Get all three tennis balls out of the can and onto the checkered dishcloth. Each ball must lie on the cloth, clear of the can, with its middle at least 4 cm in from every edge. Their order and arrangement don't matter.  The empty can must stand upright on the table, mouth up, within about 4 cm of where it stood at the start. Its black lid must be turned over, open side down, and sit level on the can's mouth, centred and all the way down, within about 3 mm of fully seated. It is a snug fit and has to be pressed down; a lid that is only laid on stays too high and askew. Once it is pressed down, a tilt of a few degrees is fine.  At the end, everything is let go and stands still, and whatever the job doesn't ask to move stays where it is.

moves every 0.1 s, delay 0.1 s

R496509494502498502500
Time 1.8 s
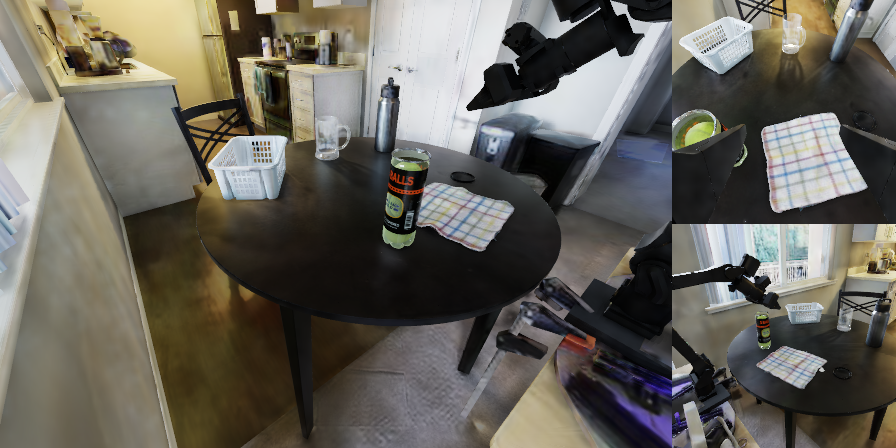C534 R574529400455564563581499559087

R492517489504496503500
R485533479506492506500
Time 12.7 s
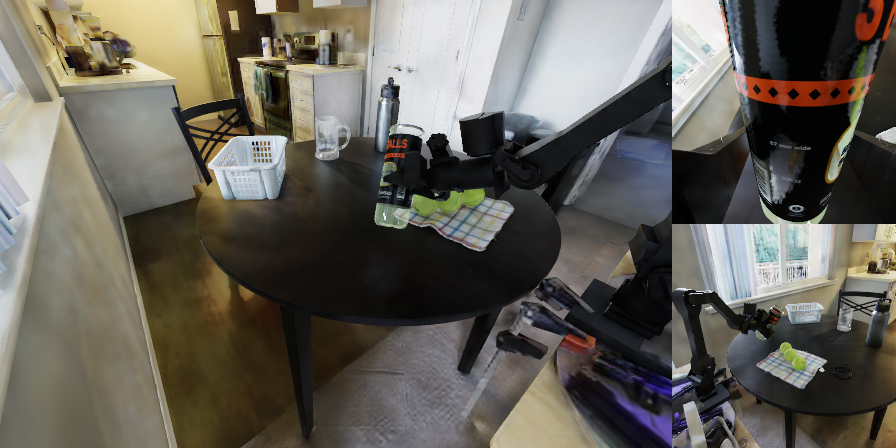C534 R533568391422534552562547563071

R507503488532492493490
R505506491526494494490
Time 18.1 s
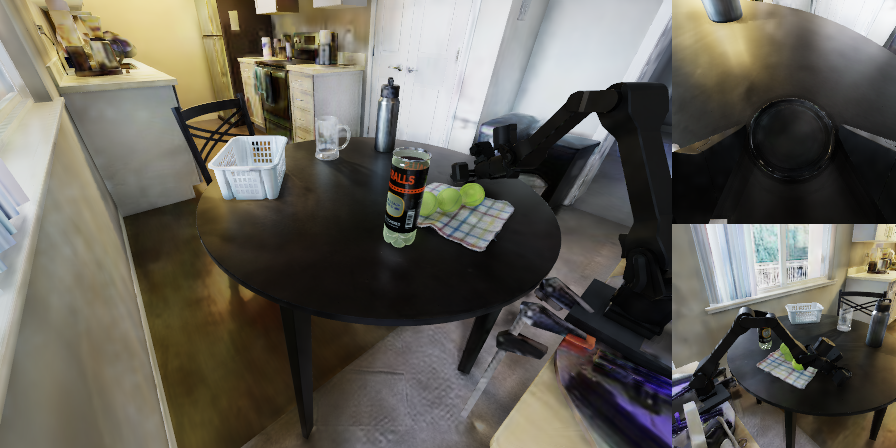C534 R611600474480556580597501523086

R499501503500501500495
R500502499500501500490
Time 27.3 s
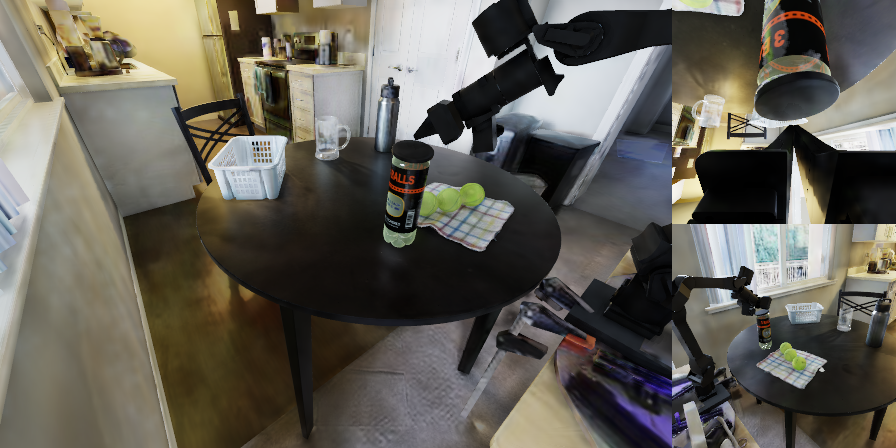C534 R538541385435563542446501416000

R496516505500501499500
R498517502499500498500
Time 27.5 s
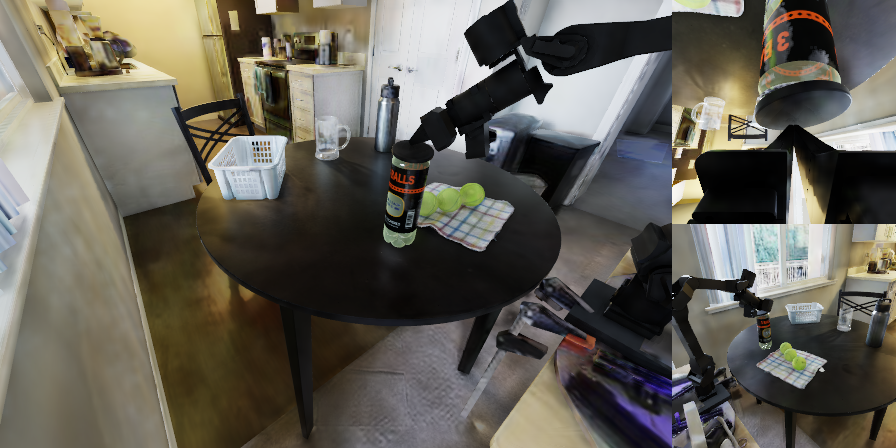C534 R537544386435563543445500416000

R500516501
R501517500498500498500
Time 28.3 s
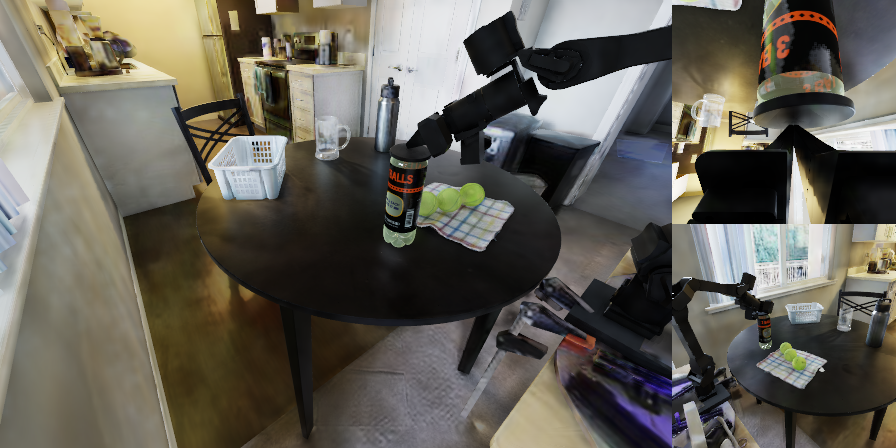C534 R536545387433560544445501416000

R502511499498500497500
R502511499498500497500
R502511498498500497500
R502510498498500497500
R502511499498500497500
R502511499498500497500
R502511499498500497500
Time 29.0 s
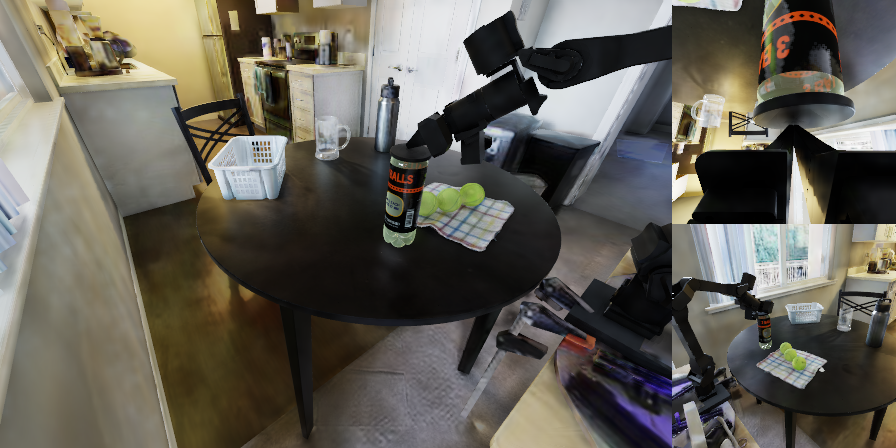C534 R536545387434560544445501416000

R502511498498500497500
R501511498498500497500
R502501499499500498500
R501490499
R502481498500500500500
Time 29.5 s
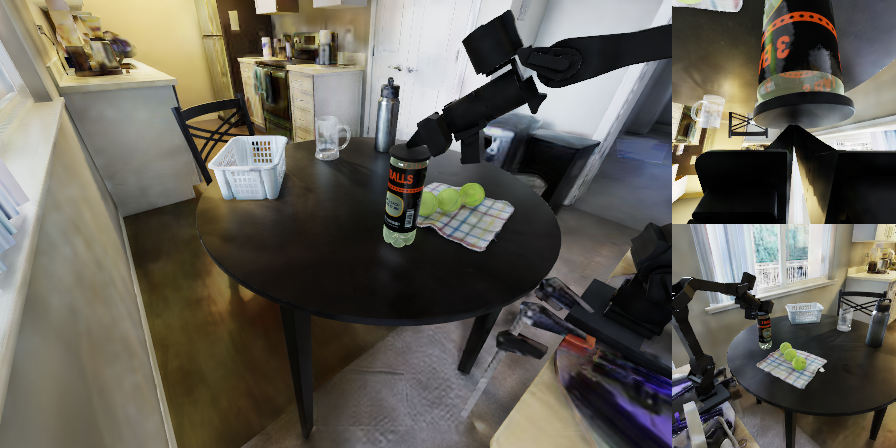C534 R536545387434562544445501416000

R504474497501500502500
R509476494503500505514
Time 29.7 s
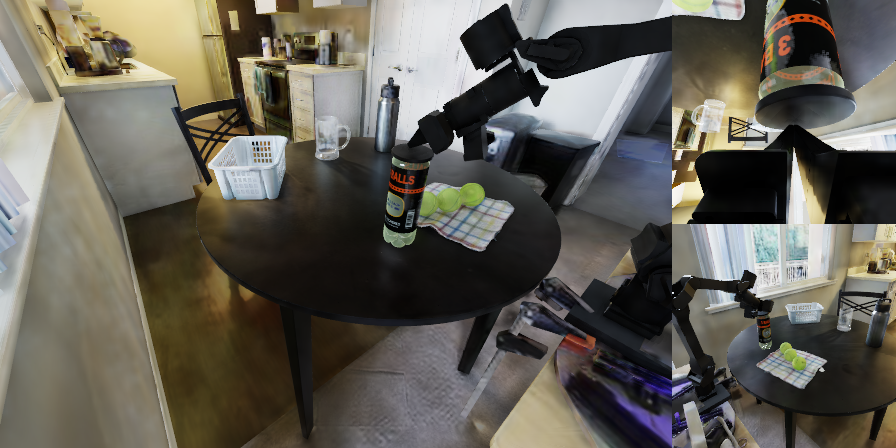C534 R537541386435563543445501416000

R514481491504500506509
R513493491503500505524
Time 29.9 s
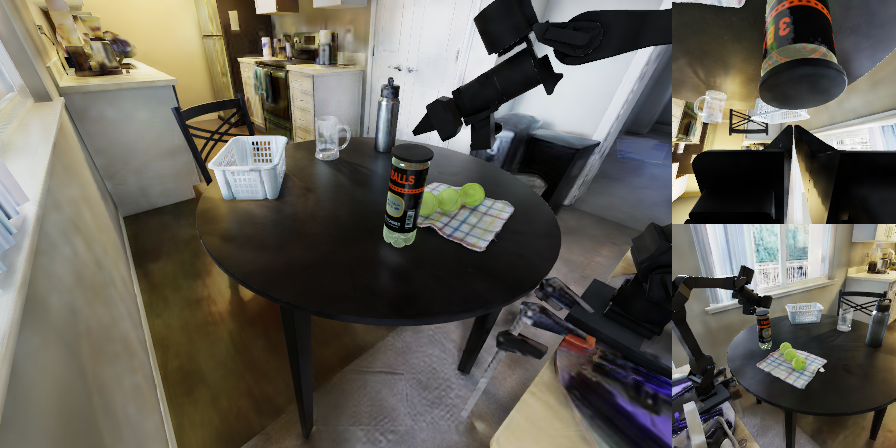C534 R539538385433560544445501416008

R510497494502500503512
R508498494502500503527
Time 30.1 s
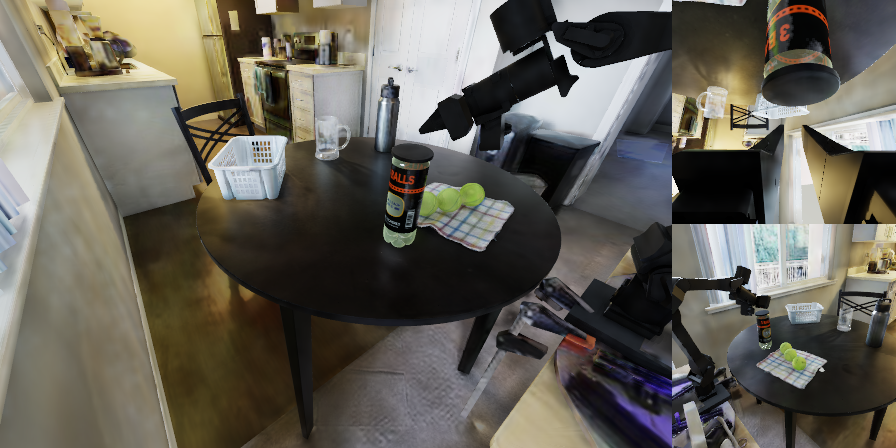C534 R541537383432557546445501417022

R508497495502500503515
R508498495502500503525
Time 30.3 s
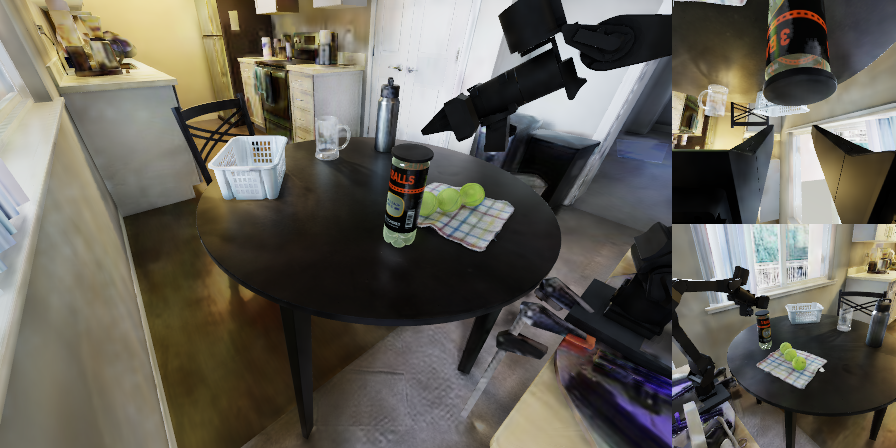C534 R543536382431555546445501417040

R508498495502500502514
R508498495502500503525
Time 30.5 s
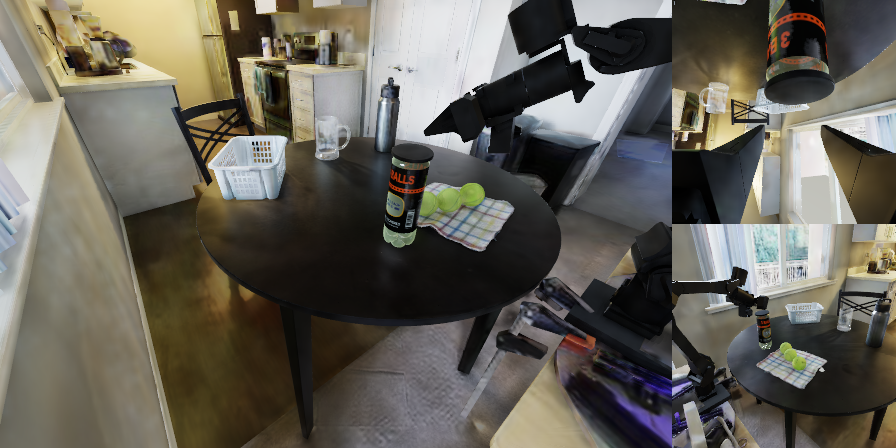C534 R545535382430553547445501417057

R507498494502500503515
R506499495501500502518
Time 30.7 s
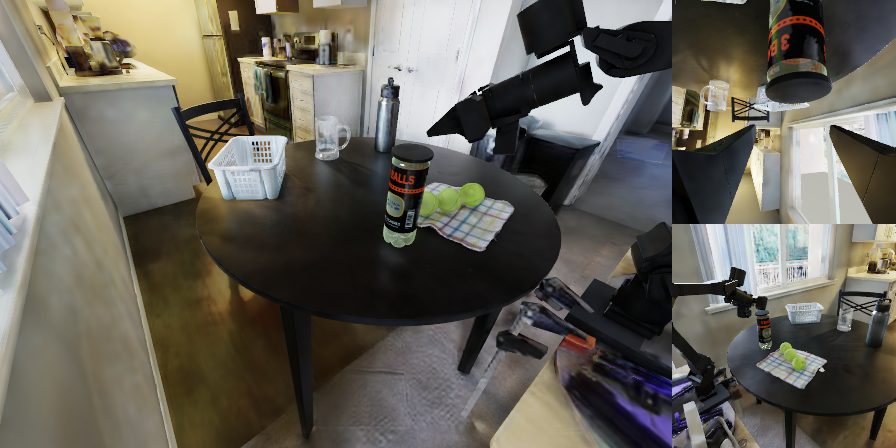C534 R546535381429551548445501417074

R505499497501500501507
R503499498501500501506
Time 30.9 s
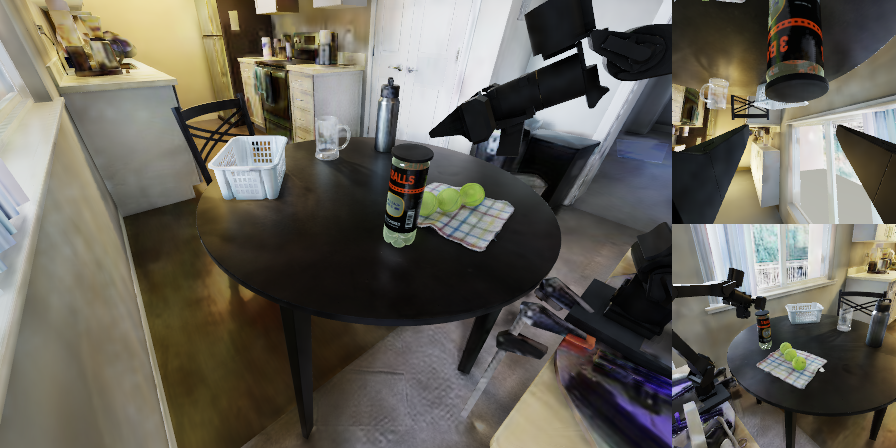C534 R547535380428550548445501417084

hold
hold
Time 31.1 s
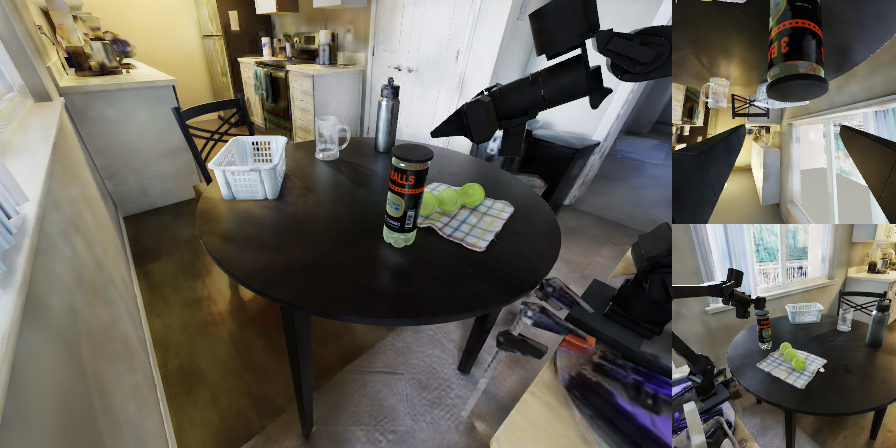C534 R548534379427549549445501417087

hold
hold
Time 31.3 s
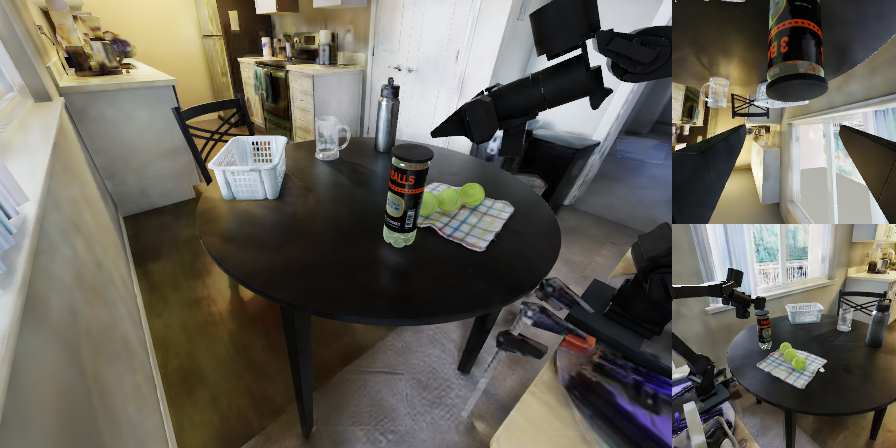C534 R548534379427549549445501417086

hold
hold
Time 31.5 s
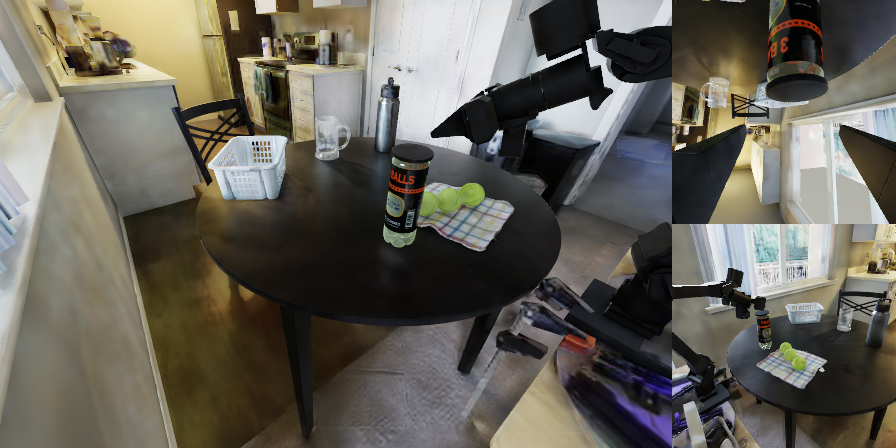C534 R548535379427549548445501417086

hold
hold
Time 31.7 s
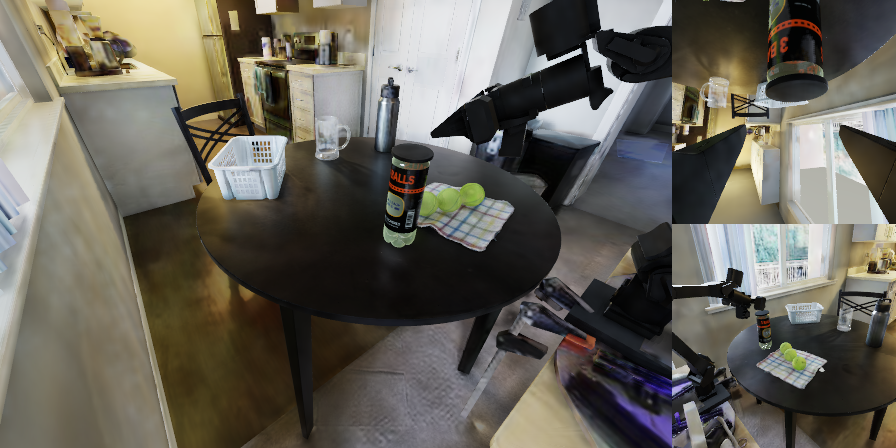C534 R548534379427549548445501416086

hold
hold
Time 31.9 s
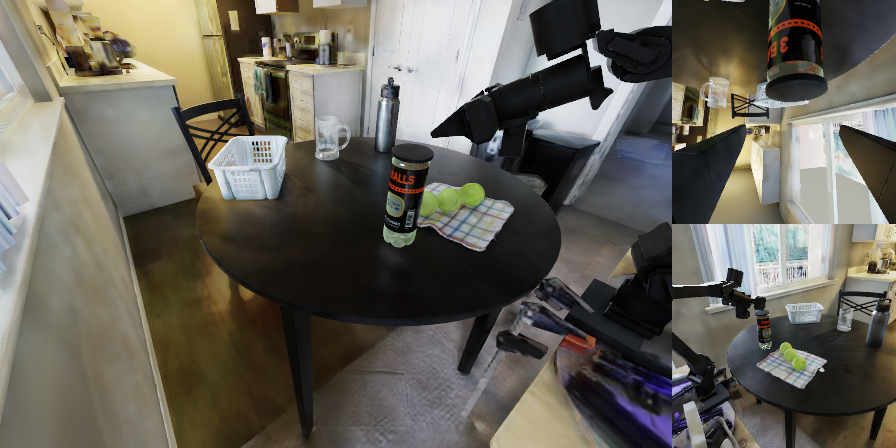C534 R548534379427549548445501417086

hold
hold
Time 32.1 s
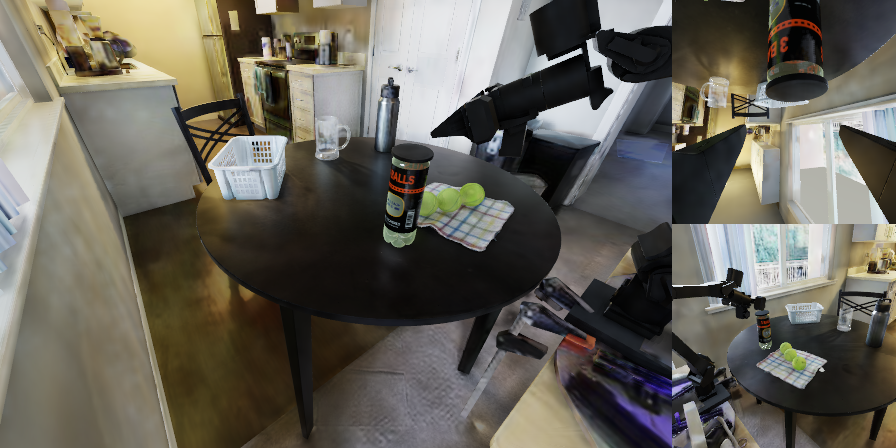C534 R548534379427549548445501417086

hold
hold
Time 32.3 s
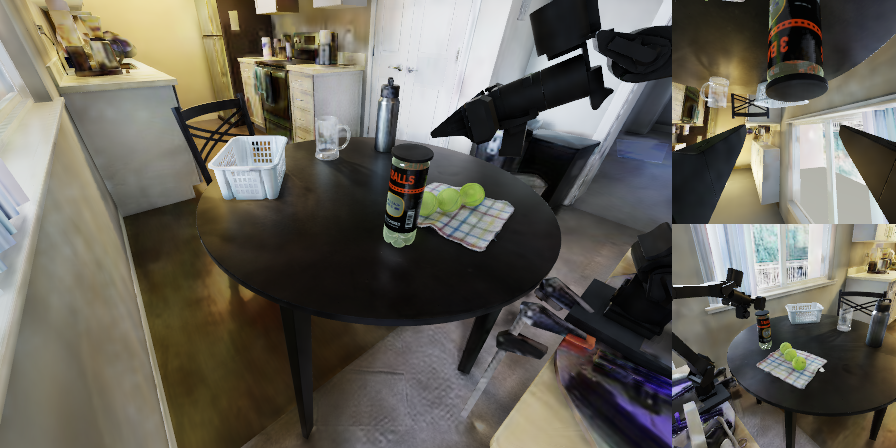C534 R548534379427549549445501417086

done
